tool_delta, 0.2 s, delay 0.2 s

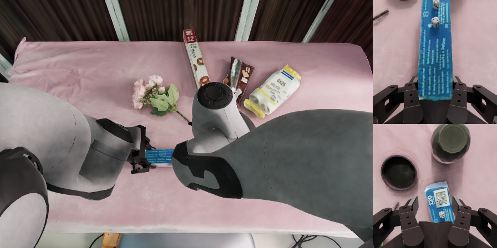R 46 774 264, 0 100 1, -20 1 -98, 54. L -128 847 256, 50 86 2, 3 0 -100, 43. Camera 872, -2 91 41, 100 2 0

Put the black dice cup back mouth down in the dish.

R579522488499500477531 L500500500500500500501
